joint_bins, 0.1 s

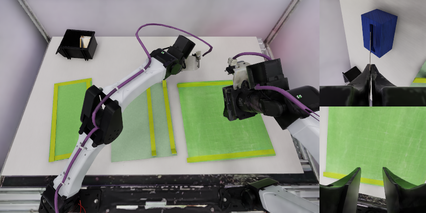R joints 15 69 63 -53 0 0, 260 -232 170, 50 14 -86, 27 -96 0, 35. L joints -41 145 134 -41 -29 55, 526 -8 108, 73 0 -69, -68 -8 -73, 0. Camera 3 8 709, 45 -1 -89, -1 -100 1

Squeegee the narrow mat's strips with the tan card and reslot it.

128 128 128 128 128 128 112 128 128 126 130 128 128 0
